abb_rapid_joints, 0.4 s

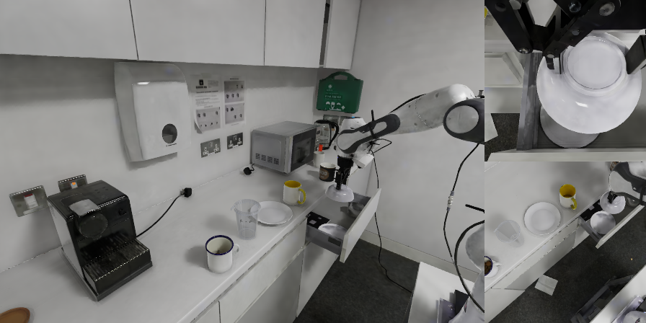R joints -46 17 15 -107 -5 125 -28, 528 -337 79, 1 -1 -100, -2 -100 1, 69. Camera 228 773 601, 61 -71 -35, -76 -65 0
MoveAbsJ [-46.0,17.4,14.5,-107.3,-4.7,125.0,-27.8], vmax, fine, tool0;
g_MoveTo 69.5;

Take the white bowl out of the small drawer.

MoveAbsJ [-42.3,25.9,14.4,-91.2,-6.5,115.9,-24.8], vmax, fine, tool0;
g_MoveTo 30.1;
